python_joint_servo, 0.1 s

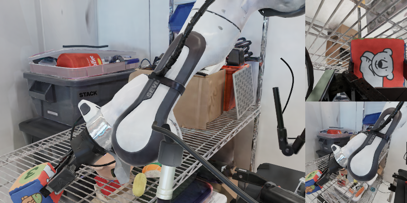R joints -24 63 32 -111 -19 202 -33, 701 175 67, 58 44 -68, -60 80 0, 74. Camera 148 540 447, 56 -78 -28, -81 -58 0
arm.servo_j([-0.416, 1.097, 0.564, -1.937, -0.336, 3.533, -0.583])
arm.gripper.move(0.074)

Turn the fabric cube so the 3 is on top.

arm.servo_j([-0.444, 1.137, 0.547, -1.963, -0.372, 3.582, -0.600])
